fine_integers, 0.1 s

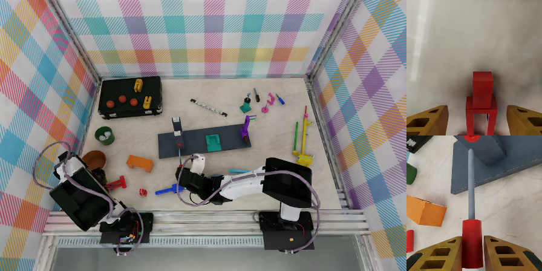R 188 94 70, 65 52 -56, 11 -79 -60, 16. L 135 409 22, 4 -13 -99, 92 39 -1, 48. Camera -163 1 960, 50 1 -87, -1 -100 -1
18764,9441,7042,-23177,1655,-9056,1589,13531,40936,2237,16762,25207,-1312,4834

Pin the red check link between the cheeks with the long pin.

18762,9439,7033,-23179,1652,-9057,0,13916,40632,1479,16772,25037,-1291,4840
